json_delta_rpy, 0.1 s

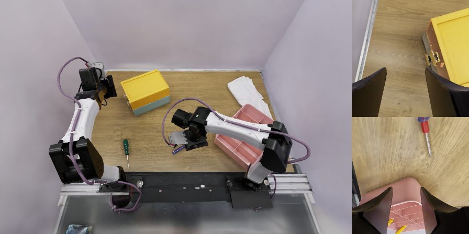R 177 -72 118, 3 1 -100, 96 27 3, 43. L 414 385 208, 80 15 -59, 18 -98 0, 60. Camera -111 44 854, 50 -1 -87, -1 -100 0

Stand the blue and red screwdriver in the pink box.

{"right": {"position": {"x": -1.4, "y": 13.4, "z": -3.1}, "rotation": {"roll": -0.1, "pitch": 0.1, "yaw": 1.8}, "grip": 0.51}, "left": {"grip": 0.69}}
